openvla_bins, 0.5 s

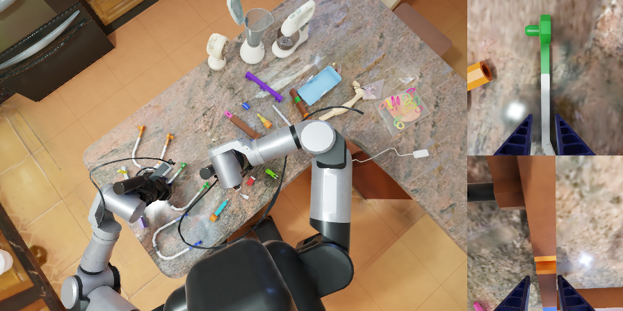R 49 -15 948, 23 -9 97, -74 -66 11, 27. L -253 101 931, 25 -13 96, 76 64 -11, 23. Camera 960, 0 -17 -99

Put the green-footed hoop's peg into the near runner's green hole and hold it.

128 128 128 128 128 128 69 129 128 134 128 128 128 47
